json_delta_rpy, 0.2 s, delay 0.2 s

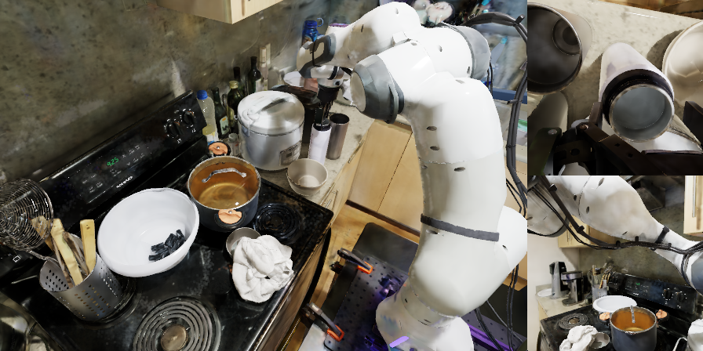R 479 -476 155, 1 0 -100, -15 99 0, 72. Camera 158 415 806, 38 -59 -71, -84 -55 0

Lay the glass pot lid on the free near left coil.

{"arm": {"position": {"x": 1.7, "y": 3.5, "z": 30.6}, "grip": 1.00}}
